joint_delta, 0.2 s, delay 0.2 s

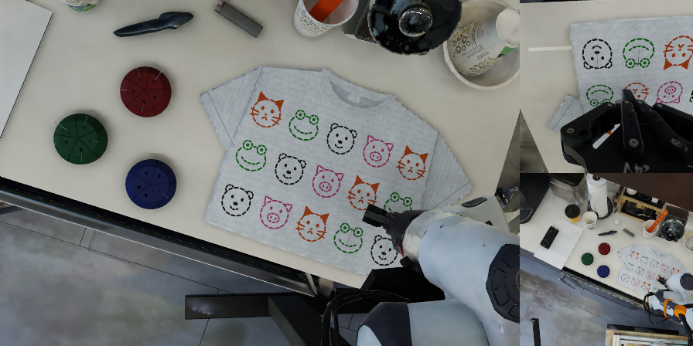R joints -3 0 -1 -165 -6 171 24, 375 -16 235, 9 -2 -100, 37 93 1, 2. Camera 439 300 1010, 1 -15 -99, 1 -99 15

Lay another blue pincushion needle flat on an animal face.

R481552447504410572490498
